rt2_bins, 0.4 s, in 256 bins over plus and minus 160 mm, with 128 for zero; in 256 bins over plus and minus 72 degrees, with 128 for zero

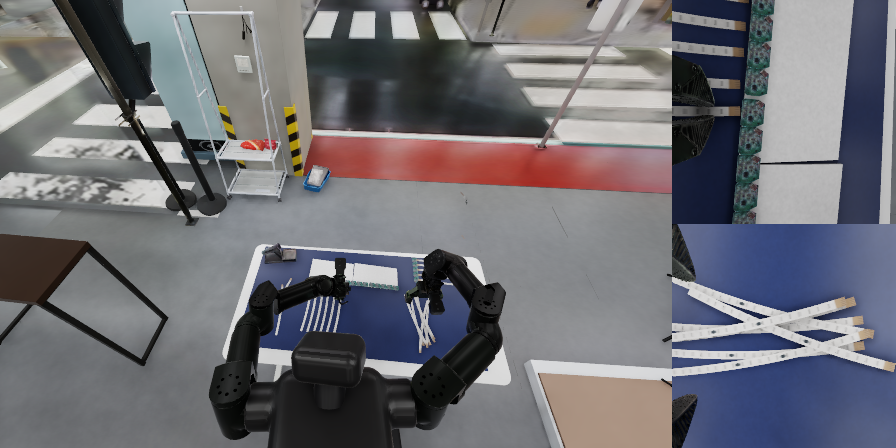R 446 -394 61, 0 0 -100, -1 100 0, 95. L 550 -40 18, 42 -4 -91, -8 -100 0, 9. Camera -124 -23 1308, 65 0 -76, -2 -100 -2

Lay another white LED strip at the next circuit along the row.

0 128 128 128 128 128 128 1 127 132 141 128 128 128 192
